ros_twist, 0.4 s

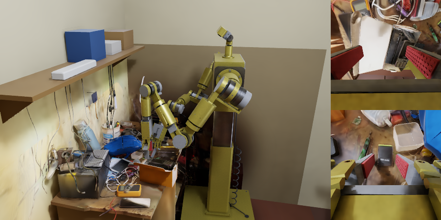R 461 141 21, 31 48 -82, 84 -54 0, 48. L 402 441 185, -4 2 -100, 0 -100 -2, 83. Camera 126 1768 928, 13 -93 -34, -99 -14 0

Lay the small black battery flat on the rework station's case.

right_twist: {linear: {x: 0.000, y: -0.001, z: -0.007}, angular: {x: 0.00, y: 0.00, z: 0.00}}
right_gripper: {position: 0.049}
left_twist: {linear: {x: 0.000, y: 0.000, z: 0.000}, angular: {x: 0.00, y: 0.00, z: 0.00}}
left_gripper: {position: 0.083}
